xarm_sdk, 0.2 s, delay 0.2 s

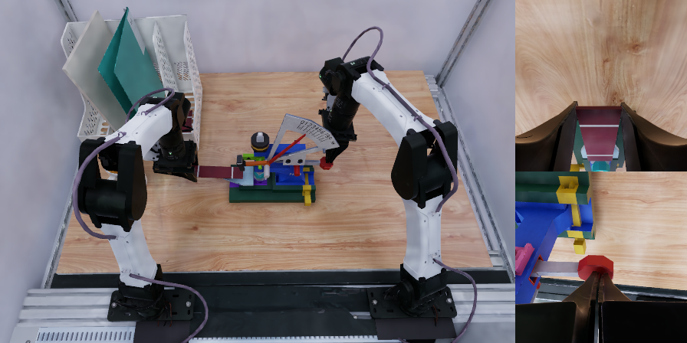R 338 -132 133, -5 13 -99, -3 -99 -13, 0. L 334 231 72, 0 7 -100, 100 -1 0, 35. Camera -200 51 920, 53 0 -85, -1 -100 -1
right.set_servo_cartesian([337.7, -132.4, 132.7, -172.3, 2.8, -1.4])
right.set_gripper_position(0)
left.set_servo_cartesian([333.8, 230.7, 72.0, -179.9, -3.8, 89.2])
left.set_gripper_position(360)

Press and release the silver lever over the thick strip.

right.set_servo_cartesian([341.8, -135.6, 114.2, -173.5, 2.6, -1.3])
left.set_servo_cartesian([334.9, 226.5, 69.6, -180.3, -2.8, 89.3])
left.set_gripper_position(0)
